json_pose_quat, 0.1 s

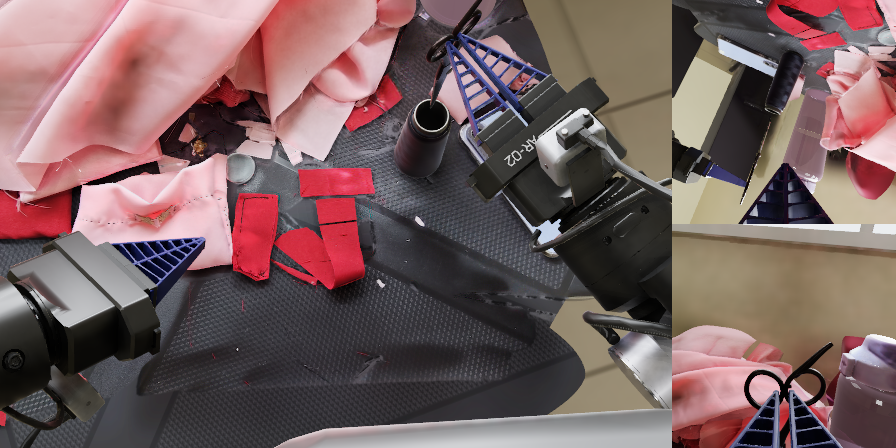R 443 -105 282, 81 58 12, 56 -81 18, 9. L 311 118 216, 41 -71 -57, 66 66 -35, 0. Camera 148 13 932, 24 -2 -97, -7 -100 0
{"right": {"position": [0.443, -0.105, 0.282], "rotation": [0.165, -0.611, -0.260, -0.730], "gripper": 0.009}, "left": {"position": [0.311, 0.118, 0.216], "rotation": [0.342, 0.265, 0.846, -0.312], "gripper": 0.000}}

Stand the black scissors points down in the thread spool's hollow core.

{"right": {"position": [0.441, -0.104, 0.272], "rotation": [0.169, -0.611, -0.257, -0.729], "gripper": 0.000}}
